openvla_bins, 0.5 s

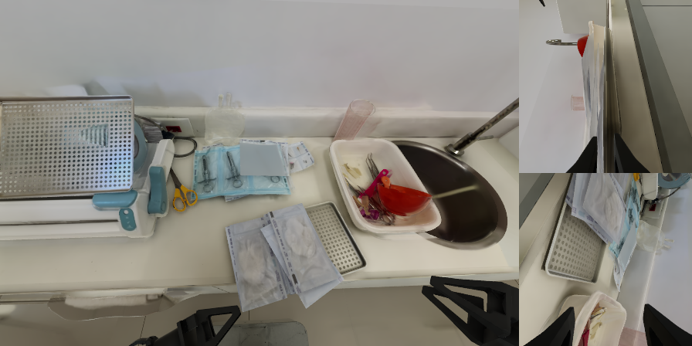R 293 193 305, -73 -24 64, -29 -74 -61, 49. L -51 282 370, 89 -35 29, -4 57 82, 12. Camera 480, 3 -57 -82

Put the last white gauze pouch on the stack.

128 128 128 128 128 128 144 134 125 129 127 128 128 20
